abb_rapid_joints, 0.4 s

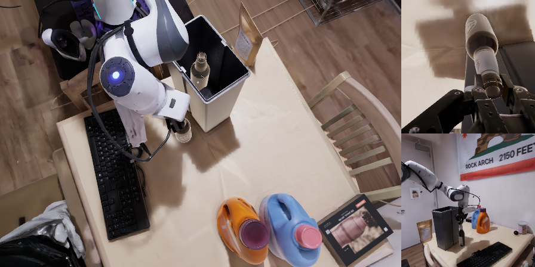R joints 4 15 -7 -107 20 120 -104, 614 33 223, 0 26 -97, -100 1 0, 26. Camera 897 -20 1023, -25 11 -96, 42 91 -1
MoveAbsJ [4.1,14.8,-6.9,-107.4,20.1,119.8,-103.6], vmax, fine, tool0;
g_MoveTo 26.2;

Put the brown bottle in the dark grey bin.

MoveAbsJ [4.2,11.5,-7.2,-105.9,18.8,115.8,-101.9], vmax, fine, tool0;
g_MoveTo 0.0;
